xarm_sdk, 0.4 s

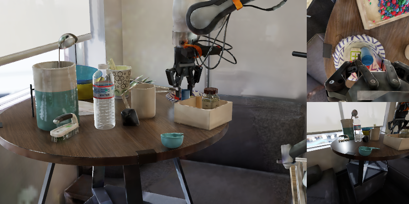R 475 -88 53, 1 0 -100, 71 70 0, 46. Camera 215 1449 461, 23 -94 -27, -97 -23 -1
arm.set_servo_cartesian([474.7, -88.1, 53.3, 179.8, 0.3, 134.4])
arm.set_gripper_position(442)

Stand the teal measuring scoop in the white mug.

arm.set_servo_cartesian([469.1, -81.7, 75.9, 179.8, 0.2, 133.5])
arm.set_gripper_position(439)
